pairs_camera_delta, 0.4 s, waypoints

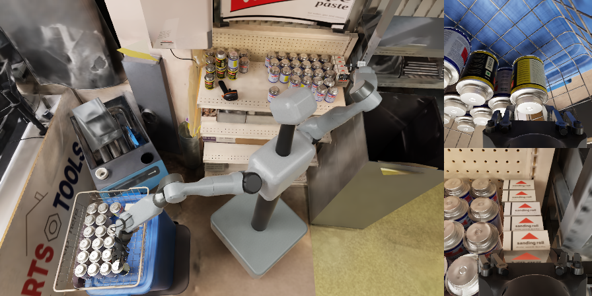R 758 -436 1905, 3 -18 98, 100 4 -2, 75. L -547 609 1589, -32 88 36, 78 46 -43, 45. Camera 1503, 0 -51 -86

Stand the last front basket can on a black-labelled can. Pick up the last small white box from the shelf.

R: position x=+5 y=-39 z=-98 rotation rx=+8.0 ry=-3.1 rz=-5.5 grip=-41 | L: position x=-25 y=-70 z=-95 rotation rx=+2.4 ry=+7.7 rz=+11.3 grip=-45
